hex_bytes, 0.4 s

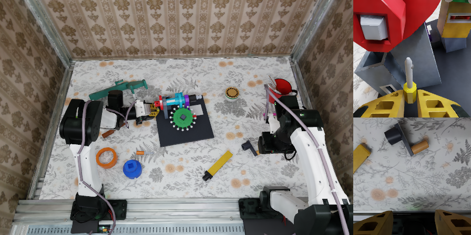R 302 799 328, -1 100 9, 100 1 2, 39. L -111 920 564, 93 27 26, 17 33 -93, 10. Camera 965, -2 87 50, 100 2 0

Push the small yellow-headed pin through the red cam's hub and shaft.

80080080080080080094C7FC8037FE7FF7F180CFFF
